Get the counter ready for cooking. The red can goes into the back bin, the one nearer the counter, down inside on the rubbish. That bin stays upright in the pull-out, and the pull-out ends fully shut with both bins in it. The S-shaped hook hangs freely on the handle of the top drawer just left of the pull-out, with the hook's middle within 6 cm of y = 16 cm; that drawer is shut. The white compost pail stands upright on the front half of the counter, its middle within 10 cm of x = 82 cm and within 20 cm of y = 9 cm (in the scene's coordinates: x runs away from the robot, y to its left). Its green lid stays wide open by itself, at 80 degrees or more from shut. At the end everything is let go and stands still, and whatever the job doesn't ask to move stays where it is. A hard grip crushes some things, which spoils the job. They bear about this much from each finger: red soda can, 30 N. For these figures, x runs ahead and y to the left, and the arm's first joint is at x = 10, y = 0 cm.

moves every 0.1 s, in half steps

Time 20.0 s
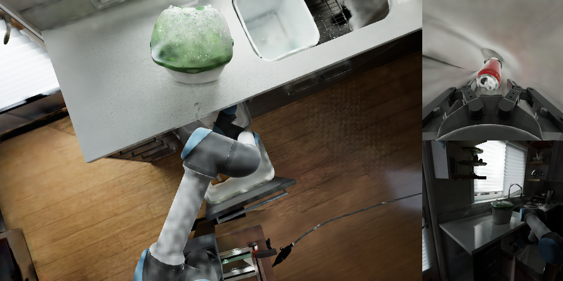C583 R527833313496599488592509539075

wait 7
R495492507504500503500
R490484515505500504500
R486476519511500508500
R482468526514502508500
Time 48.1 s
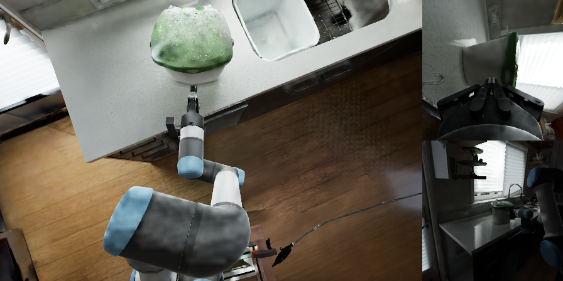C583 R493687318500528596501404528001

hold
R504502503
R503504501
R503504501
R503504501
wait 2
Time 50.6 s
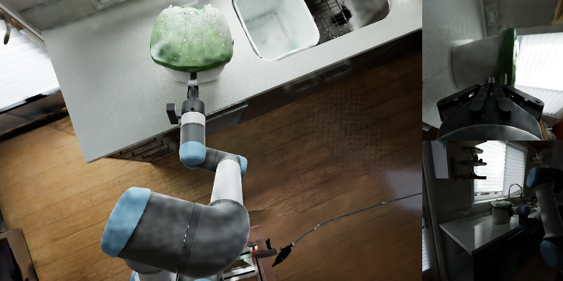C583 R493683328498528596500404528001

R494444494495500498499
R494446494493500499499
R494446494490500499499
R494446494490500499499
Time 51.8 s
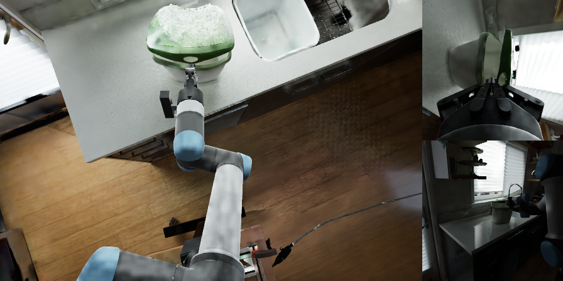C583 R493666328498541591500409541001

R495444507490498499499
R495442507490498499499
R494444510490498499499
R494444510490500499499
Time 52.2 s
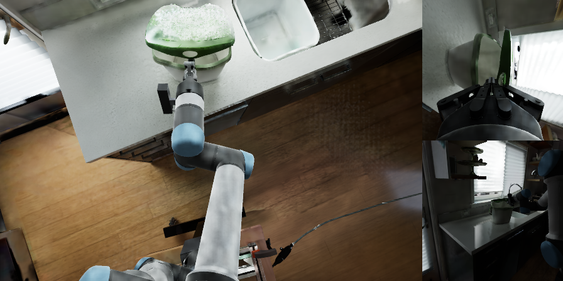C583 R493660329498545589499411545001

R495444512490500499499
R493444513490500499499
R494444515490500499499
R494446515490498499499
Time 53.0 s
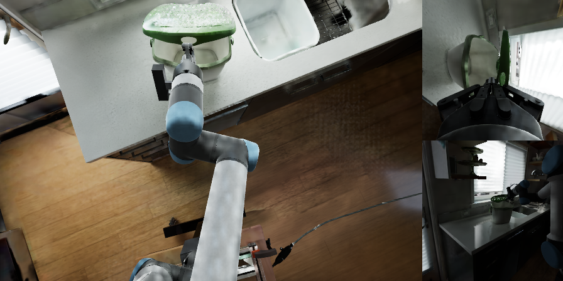C583 R493649333498554584499416554001

R493448520490500499499
R494448522490500499499
R494450522490500499499
R493450525490498499499
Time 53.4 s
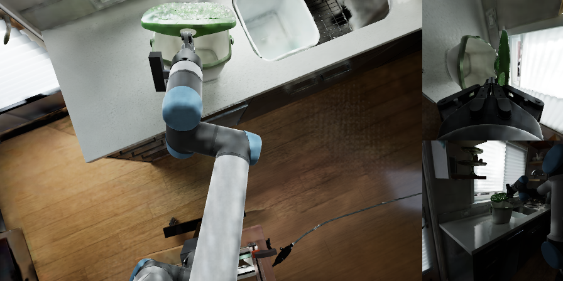C583 R493644336498558582499418558001

R493450525490498499499
R494450526490498499499
R492452527490498499499
R493454529488500500499
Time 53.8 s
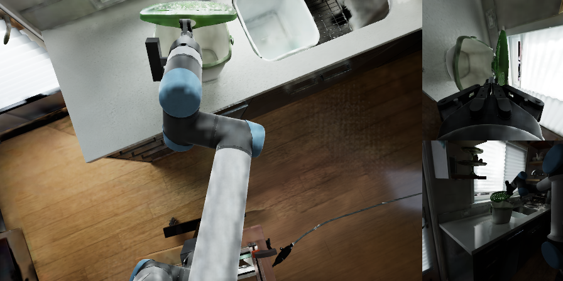C583 R493639339498561579499421561001

R493458529488500500499
R494460531488500500499
R493462532488500500499
R494464533487498498499
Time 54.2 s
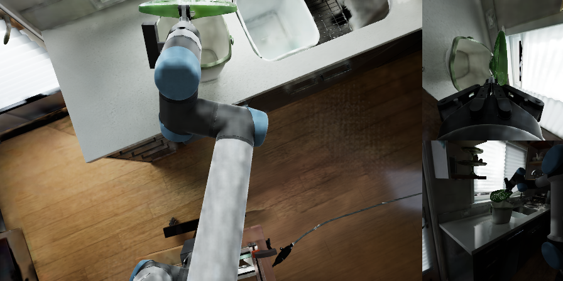C583 R493634343498565576499424565001

R494464533487498498499
R492466534487498498499
R493466536488498500499
R493468536488500500499
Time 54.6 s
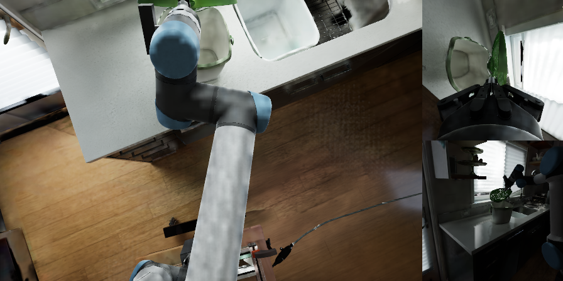C583 R493630347498569572499428569001

R494468538488500500499
R494470538488500500499
R492472539488500500499
R493472541488498500499
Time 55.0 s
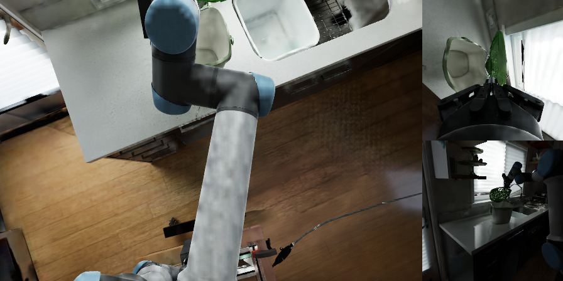C583 R493627352498573569499431573001

R493474541488498500499
R493476541488498500499
R493476541488498500499
R492478543488500500499
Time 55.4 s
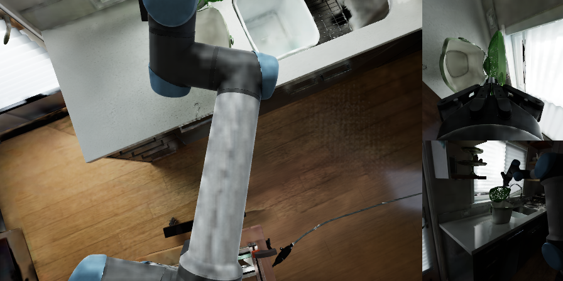C583 R493624357498576565499435576001

R492478543488500500499
R492480543488500500499
R491482542490500499499
R492484539490498499499
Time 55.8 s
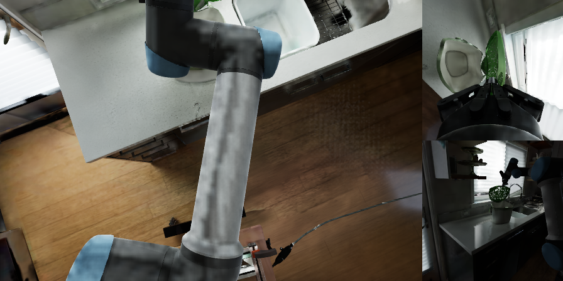C583 R493621362498579561499439579001

R493486536490498499499
R494488533490498499499
R493488532490498499499
R493488513495500498540
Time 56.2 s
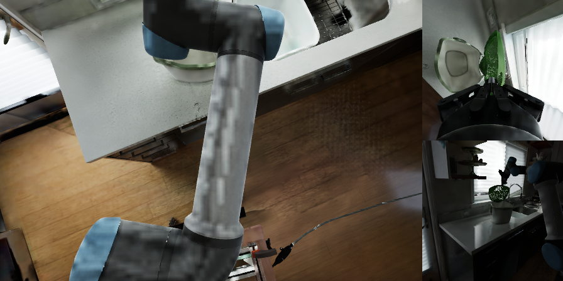C583 R493620366498582558499442582001

R494488497497500499540
R494490490497500499540
R493484483500500500540
R494476478500498500533
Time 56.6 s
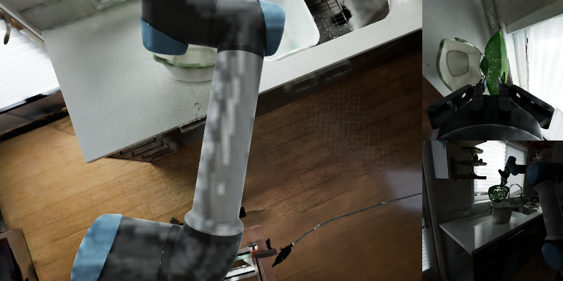C583 R493619366499582557499443582034

R494468473500498500519
R494462469500498500506
R496458468500500500506
R497456465
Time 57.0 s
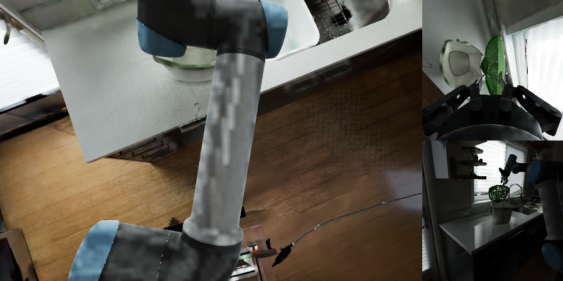C583 R492615363498582557498443582047

R497456465
R498462471
R499472478
R498480485
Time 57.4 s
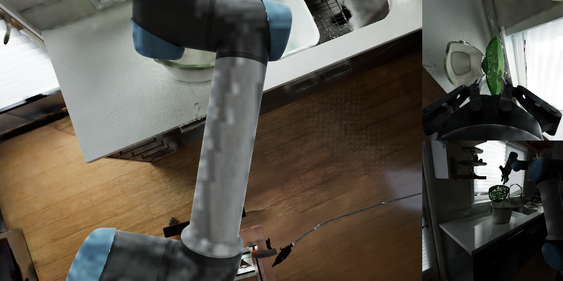C583 R492611360499582557499443582047

R499486489
R501490493
R499492494
R500494496
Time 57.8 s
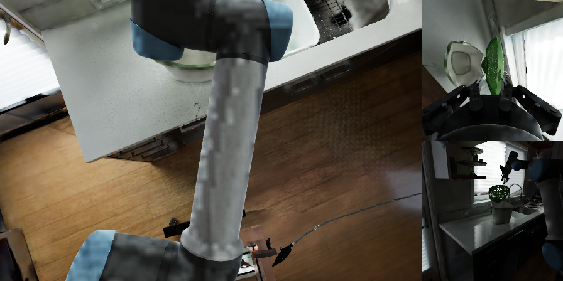C583 R492610359499582557499443582047

R500494496
R498496497
hold
hold
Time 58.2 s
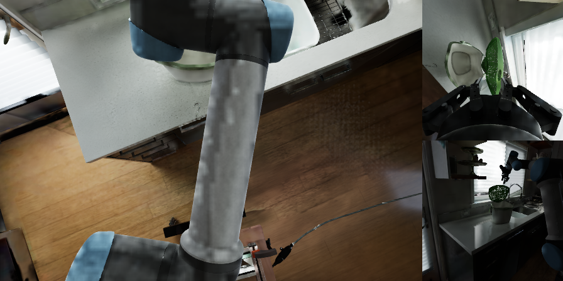C583 R492610358499582557499443582047

hold
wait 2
R502530495495500498500
R503600477481500499500
R506692446461500499500
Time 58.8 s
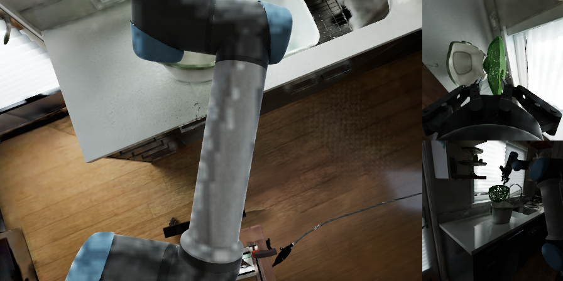C583 R492614357499584554499446584047

R506776405444500499500
R506738412451500498500
R504764381444500499500
R503692407459500500500
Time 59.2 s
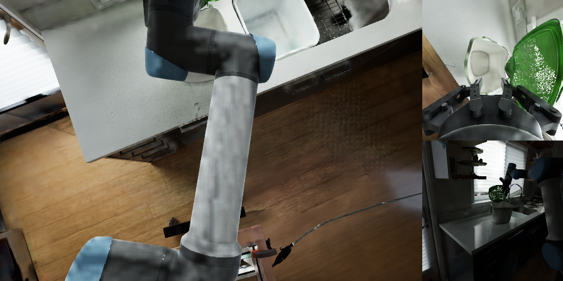C583 R493644347499594535498465594047

R500696390456498499500
R500664402463498500500
R499620425472498500500
R501576449483500498500
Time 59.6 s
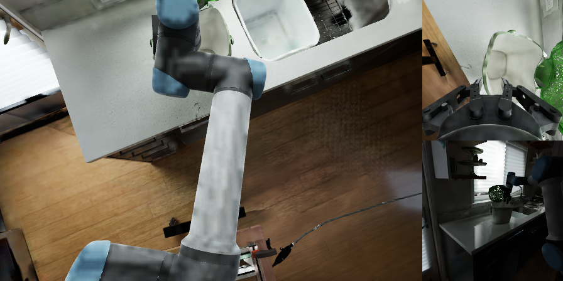C583 R492664335499598520498480598047

R500540472490500499500
R501518486
R502508495
R501504497
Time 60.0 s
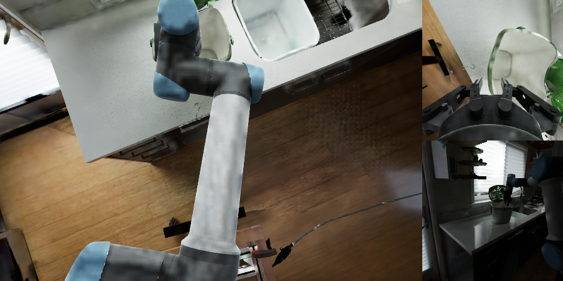C583 R493668333500599517497483599047

hold
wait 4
R500510504
R499520507
R499530510
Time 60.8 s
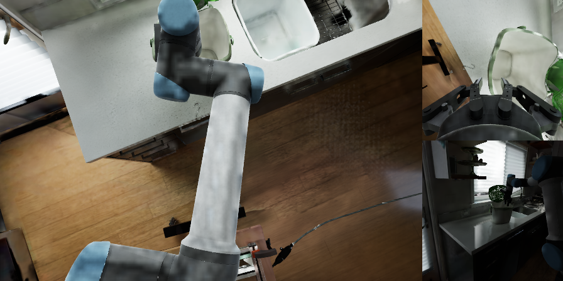C583 R493669333500599517497483598047

R499540510
R499536510
R498538508
R496538509
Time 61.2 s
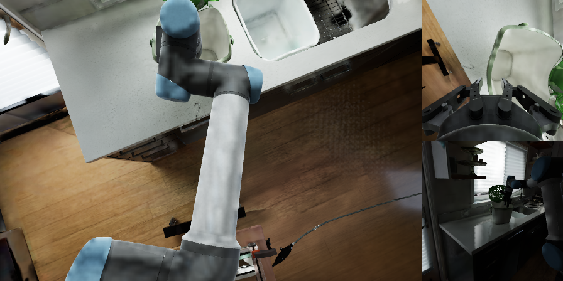C583 R493672334500598517498483598047

R496536509500502500500
R496536509
R498536508
R498536508
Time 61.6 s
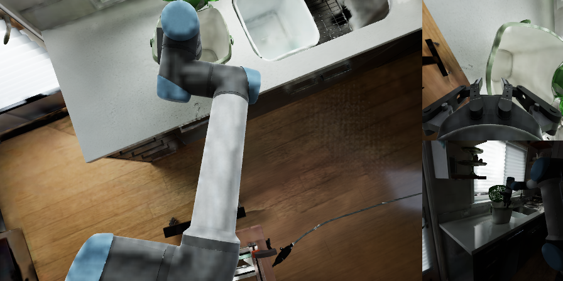C583 R493675335500598518498482598047

R497530506
R498526505
R497524504
R497520504
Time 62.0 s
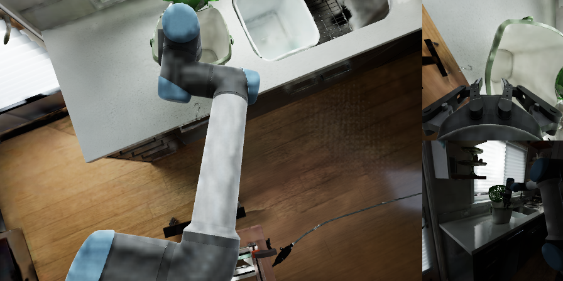C583 R493678335500598518498482598047

R497516502
R497514502
R497512502
R498510501498500501460
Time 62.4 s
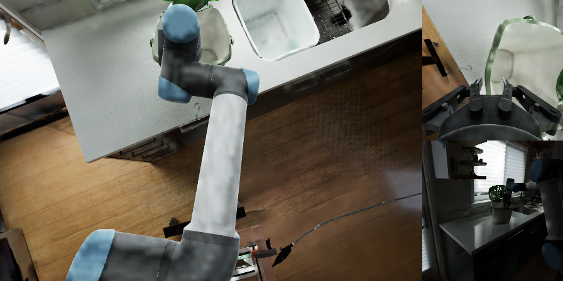C583 R493678336500598518498482598047

R498510501498500501460
R498508501498500501460
R498506501
R498502501500500500467
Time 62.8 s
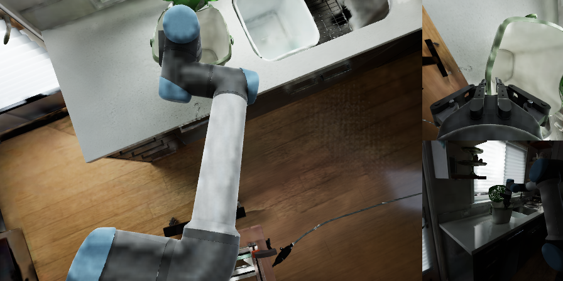C583 R493680336500599517499483599017

R498500501500500500481
R498498501500500500485
R500498500500500500485
R500498500500500500485
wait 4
R500490500
R500482500503500501490
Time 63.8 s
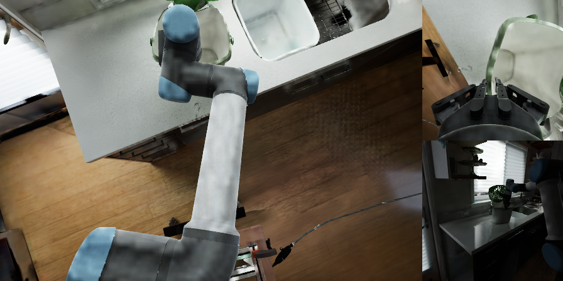C583 R492680336500599517499483599016

R501474502504500500490
R501468502507500501490
R501462502507500501490
R501456502509500500490
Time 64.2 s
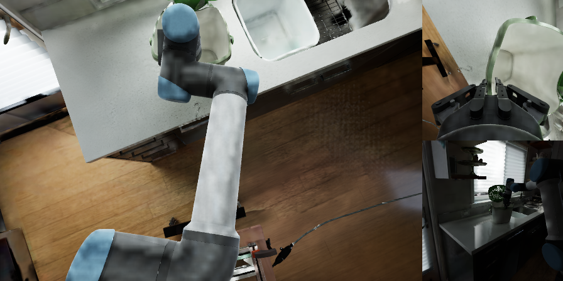C583 R492678336500598518499482598016

R501464502507500501490
R504470503506500499490
R504476503
R504482503
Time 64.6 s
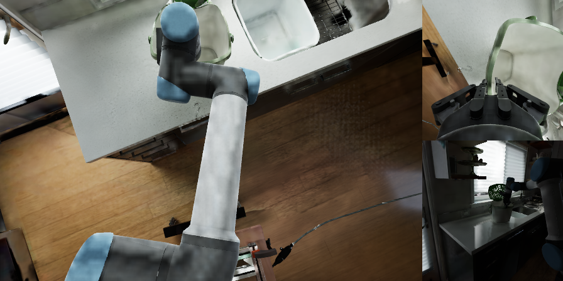C583 R492676336499598519498481598016

R504482503
R504484503
R504484503
R503488501
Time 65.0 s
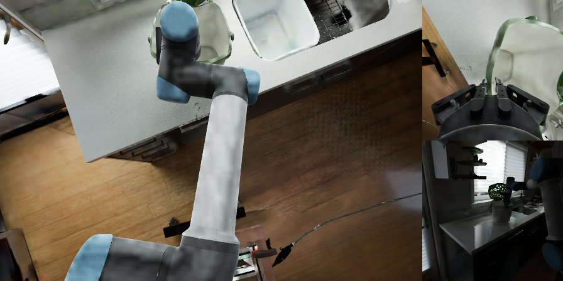C583 R492674336500598520498480598016

R503492501
hold
hold
R502504499
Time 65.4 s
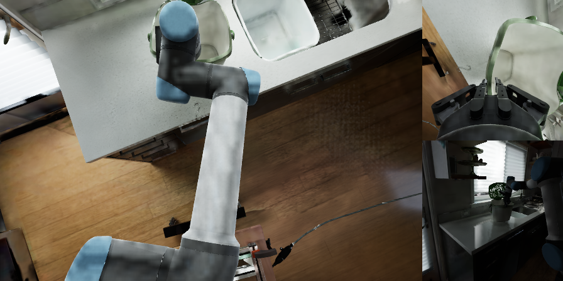C583 R492673336500598521498479598016

R502506499
R500504500
R500504500
R499504498
R499504498
R499504498
R499504498
R500504500
hold
R488504500
R458504494498506501490
R414502486498510501490
R359502474497518502490
R310502460497524502490
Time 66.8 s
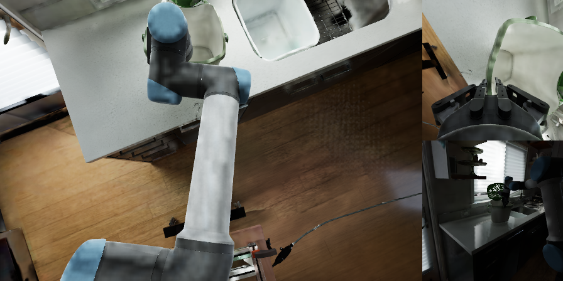C583 R484674335500598520503480598016

R270500441498528501490
R244496423499532498490
R296494435500526500490
R291492422502528499490
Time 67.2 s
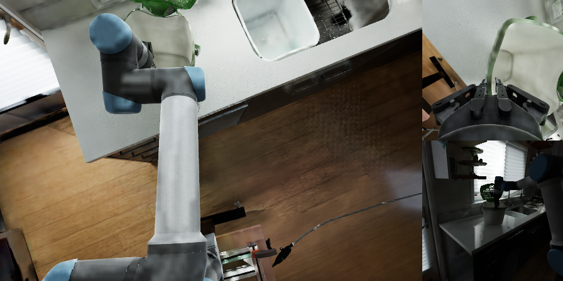C583 R457675327503598518514482597016

R294492411502528499490
R288490401503528498490
R297490396503528498490
R324490404504524500490
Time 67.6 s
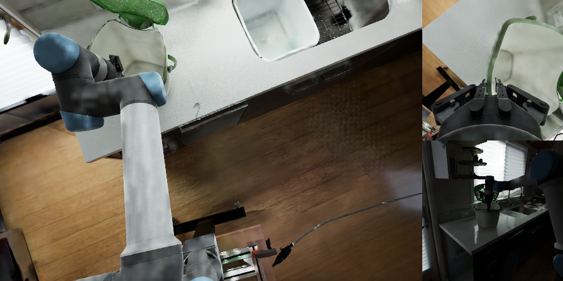C583 R433675317505598518526481595016

R367490423504518500490
R413490448504512500490
R447490468503508501490
R472492483
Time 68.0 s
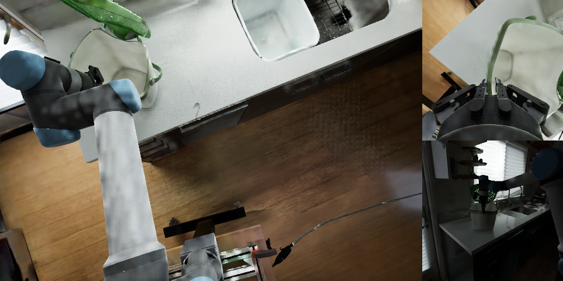C583 R420675309507598519532480593016

R485492490
R493492495
R495492496
R496492497
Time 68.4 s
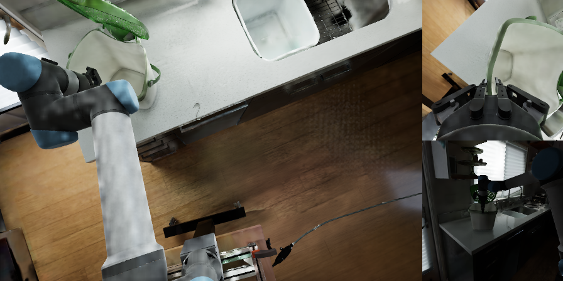C583 R419674309507598519533480592016

R499494498
R499496498
hold
hold
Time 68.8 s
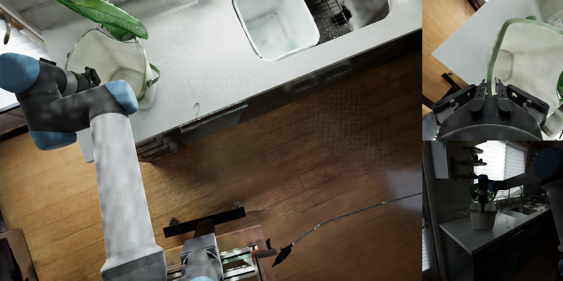C583 R419673308507598520533479592016

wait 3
R501512502
R501524502
R501528502
R501532502
R501530502
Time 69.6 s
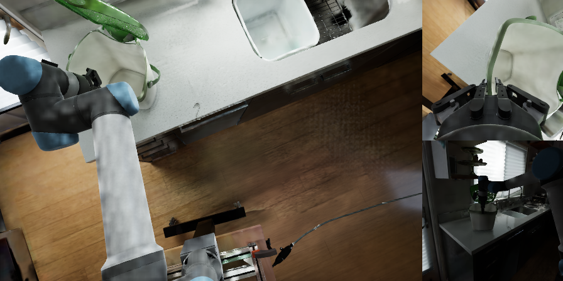C583 R419675308506598520532479592016

R501528502
R499524503
R499522503
R499518503
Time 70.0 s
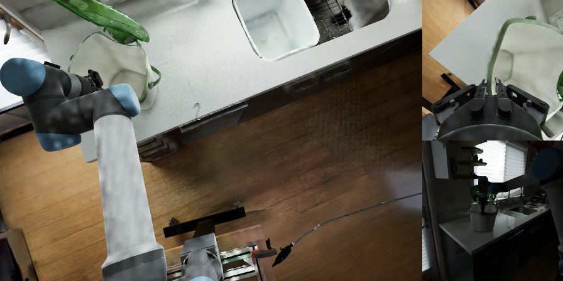C583 R419678308506598520532479592016

R499516503
R501514502
R501512502
R501510502499500498525
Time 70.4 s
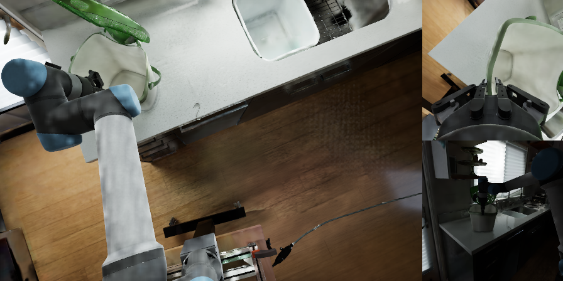C583 R419678308506598520532479592016

R499510503499500498525
R499508503499500498525
R499506503500500500525
R499502503500500500517
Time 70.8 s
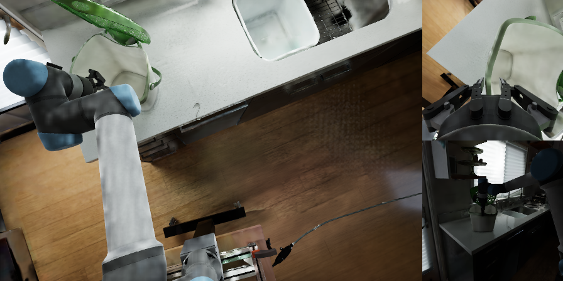C583 R419679308507598519532479592039

hold
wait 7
R500490496
R499480494
R499470494
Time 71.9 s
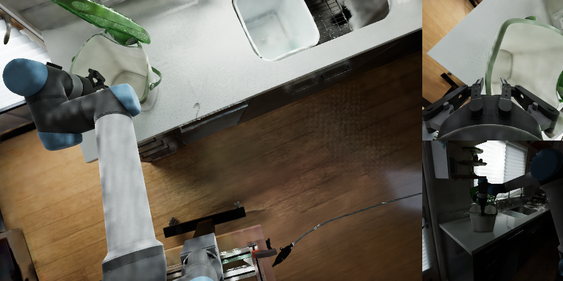C583 R419679308507598519532480592041

R498460492
R496454493
R495452491
R495450491
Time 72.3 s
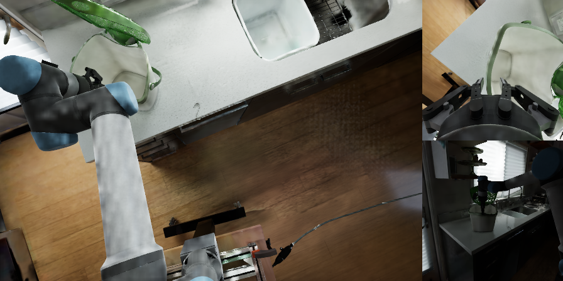C583 R419675308507598519532480592041

R495450491
R497450490
R497450490
R498460492
